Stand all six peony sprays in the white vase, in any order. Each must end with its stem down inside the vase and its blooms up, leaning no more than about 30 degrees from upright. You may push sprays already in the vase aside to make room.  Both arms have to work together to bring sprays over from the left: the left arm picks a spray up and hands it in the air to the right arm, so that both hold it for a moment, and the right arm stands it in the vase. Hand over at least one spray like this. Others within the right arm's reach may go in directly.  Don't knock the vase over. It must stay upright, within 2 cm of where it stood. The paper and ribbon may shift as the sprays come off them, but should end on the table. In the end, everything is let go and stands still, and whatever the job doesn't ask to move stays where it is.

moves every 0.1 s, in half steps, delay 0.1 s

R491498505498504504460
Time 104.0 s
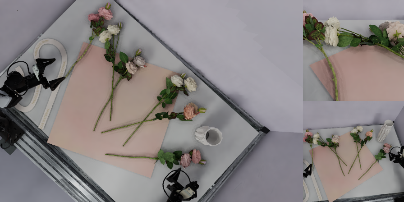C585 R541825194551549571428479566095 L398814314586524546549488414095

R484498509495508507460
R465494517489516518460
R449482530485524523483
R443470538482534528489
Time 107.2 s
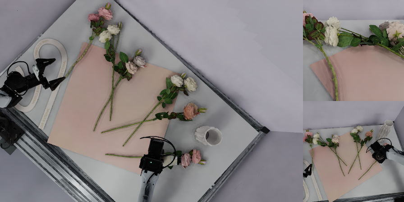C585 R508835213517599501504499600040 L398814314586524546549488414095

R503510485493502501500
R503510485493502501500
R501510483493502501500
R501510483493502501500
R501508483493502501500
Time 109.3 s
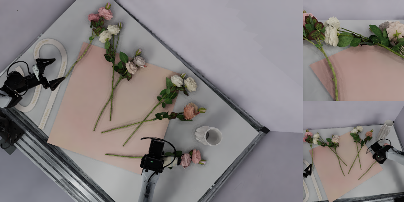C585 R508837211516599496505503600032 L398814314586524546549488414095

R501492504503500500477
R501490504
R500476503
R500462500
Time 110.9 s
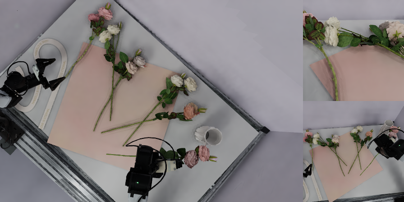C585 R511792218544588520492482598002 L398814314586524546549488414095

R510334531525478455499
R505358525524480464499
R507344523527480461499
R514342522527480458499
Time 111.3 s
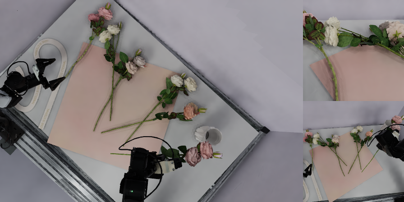C585 R512777221555578529481478596002 L398814314586524546549488414095

R520322536532476452499
R514350532530480461499
R519342534533480459499
R523336536536478456499
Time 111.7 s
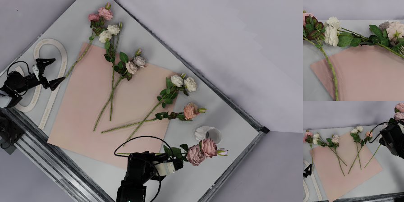C585 R515762225564566539470475592002 L398814314586524546549488414095

R516358531531480463499
R522338532537480460499
R526320533540478458499
R522340526537482463499
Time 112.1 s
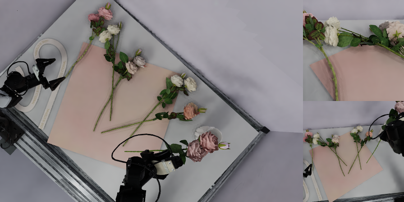C585 R517750230568554550457474587002 L398814314586524546549488414095

R528328526540482461499
R525320529542478457499
R517340523538480465499
R518328527542476459499
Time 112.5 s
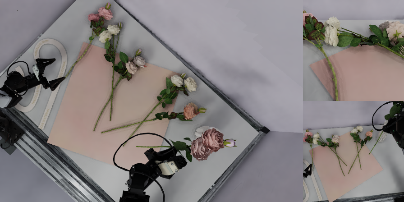C585 R522736234571539559448474581001 L398814314586524546549488414095

R514322532540472458499
R508346528535476465499
R510336531537476460499
R508346538536474459499
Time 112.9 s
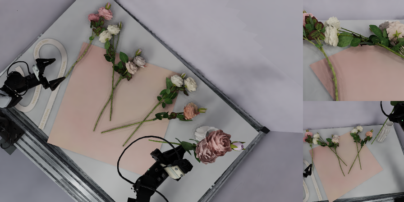C585 R527719236571521567439472574001 L398814314586524546549488414095

R508362540532474460499
R506378535528476465499
R493404519522480473499
R482420510519484479499
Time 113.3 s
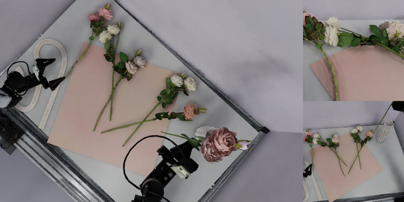C585 R531707241568507573431475568001 L398814314586524546549488414095

R481434503517486483499
R483440501517488486499
R484440500518490487499
R486442499518492487499
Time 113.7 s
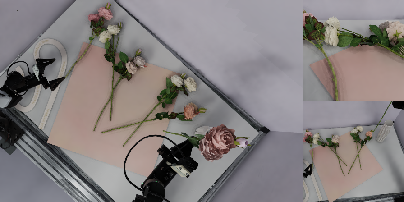C585 R531705242566505575428477565001 L398814314586524546549488414095

R487444498519492489499
R490456498516494491499
R493468495512496495499
R495478494507500496499
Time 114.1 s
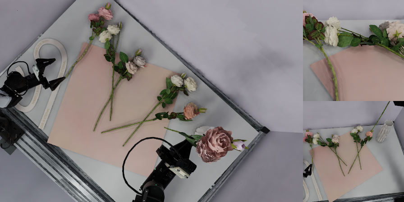C585 R529700243564498577425476561001 L398814314586524546549488414095

R499490493
R499494493
R499498493
R499502493
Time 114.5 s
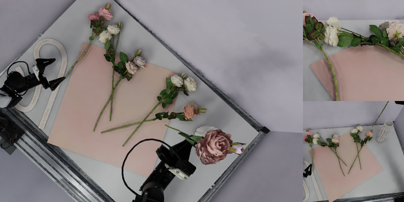C585 R529698243563495577424475560001 L398814314586524546549488414095

R499502493
R500502494
R499502496
R500504497
R500506500
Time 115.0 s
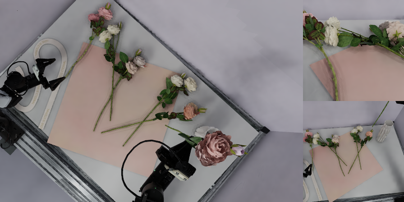C585 R529697242563494577424475560001 L398814314586524546549488414095

R503508500
R501510502
R501510502
R500508503
R501506502
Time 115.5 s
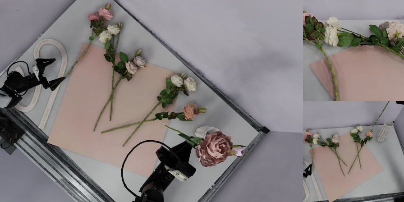C585 R529697242563494577424475561001 L398814314586524546549488414095

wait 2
R513506500
R526508496497498500499
R553516494497496497499
R576520491496494495499
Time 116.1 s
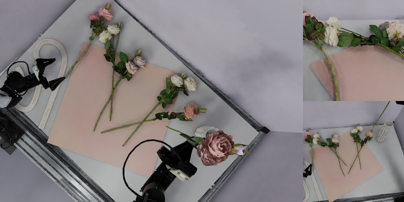C585 R531699242564496577425476562001 L398814314586524546549488414095

R570518493498492494499
R567508498502488493499
R562502502504486492499
R562502502504486489499
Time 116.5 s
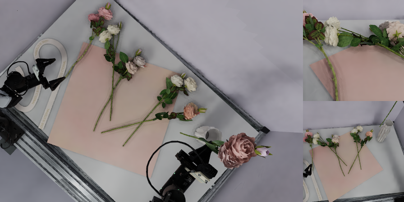C585 R545704238565499576425478563001 L398814314586524546549488414095

R575510505502486487499
R578522512501486489499
R577526519499486490499
R582536525497486490499
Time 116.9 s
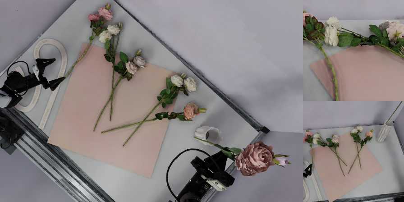C585 R556703234564496577424480562001 L398814314586524546549488414095

R586542527495486491499
R578532520497486490499
R565528515501486489499
R550526513504486486499
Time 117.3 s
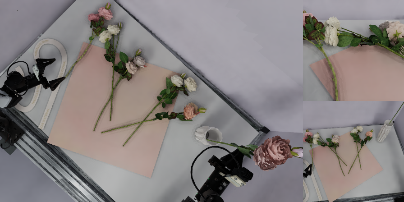C585 R569712234562501579423483561001 L398814314586524546549488414095

R524540516507488486499
R509572523505490490499
R497586518504492492499
R487558506510494487499
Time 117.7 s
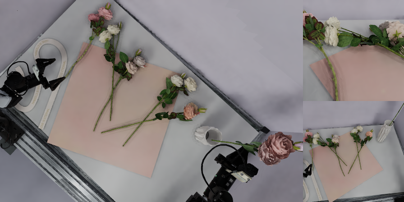C585 R575727236560504580421484559001 L398814314586524546549488414095

R480500496517494480499
R476480494520494478499
R476484497520494478499
R477500501517494480499
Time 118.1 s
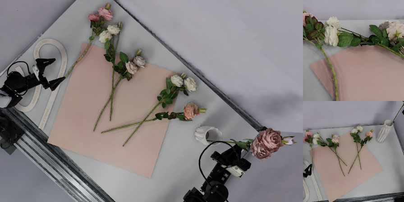C585 R575740236559506580421484559001 L398814314586524546549488414095

R478526508514494483499
R478540514513494484499
R476538515511494485499
R476540515511496485499
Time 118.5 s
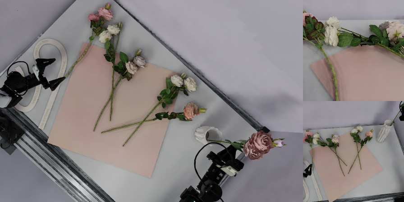C585 R573750235559503581420485558001 L398814314586524546549488414095

R479536518513496484499
R481540518510498484499
R487544519508498485499
R493546519508498488499
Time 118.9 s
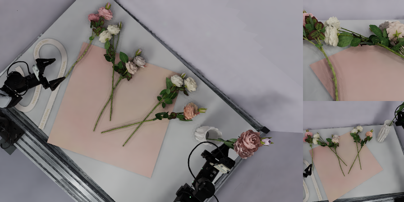C585 R569758236557500582419486557001 L398814314586524546549488414095

R498550520505500490499
R500548518504500492499
R497540518502500493499
R496532517503498495499
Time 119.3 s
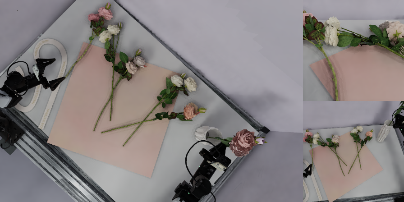C585 R569763237557497582418488557001 L398814314586524546549488414095

R497530515503498495499
R499534517
R499540517
R497544518
